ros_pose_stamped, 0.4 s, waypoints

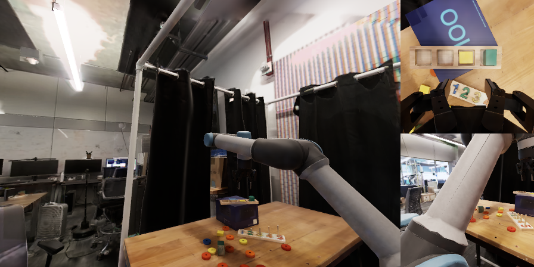R 617 -101 225, 18 -8 -98, -40 -92 1, 52. Camera -135 505 392, 90 -41 14, -41 -91 -2
pose: {position: {x: 0.6166, y: -0.1006, z: 0.2246}, orientation: {x: 0.975, y: -0.201, z: 0.097, w: 0.023}}
gripper: {position: 0.0525}

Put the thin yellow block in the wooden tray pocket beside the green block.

pose: {position: {x: 0.6088, y: -0.0951, z: 0.2320}, orientation: {x: 0.974, y: -0.201, z: 0.099, w: 0.024}}
gripper: {position: 0.0850}
